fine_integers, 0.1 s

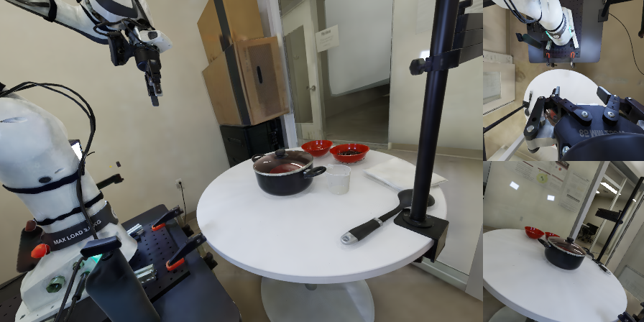R 288 142 450, -19 -23 -95, 0 97 -23, 88. Camera 128 -522 399, 51 80 -33, 77 -59 -23
28791,14190,45024,-283,-29271,3480,8800

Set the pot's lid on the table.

33006,11797,42239,-126,-29471,3203,8800
